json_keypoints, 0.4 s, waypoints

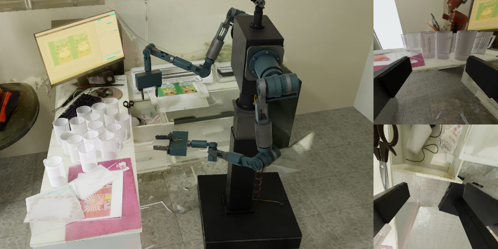R 570 -349 84, 0 0 -100, -93 -36 0, 80. L 523 103 71, 99 -13 -1, -13 -99 0, 80. Base. Camera 466 1632 1222, -5 -82 -56, -100 6 0
{"right": {"points": [570.5, -348.8, 203.7, 617.0, -330.5, 83.7, 523.9, -366.9, 83.7]}, "left": {"points": [404.4, 119.3, 71.2, 516.6, 53.7, 70.4, 530.0, 152.8, 70.8]}, "base": [0.0, 0.0, 0.000]}

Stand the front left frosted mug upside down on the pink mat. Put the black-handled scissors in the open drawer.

{"right": {"points": [570.5, -348.8, 203.7, 617.1, -330.5, 83.7, 524.0, -367.0, 83.6]}, "left": {"points": [404.4, 119.3, 71.2, 516.7, 53.7, 70.3, 530.0, 152.8, 70.7]}, "base": [19.7, -0.5, 0.000]}
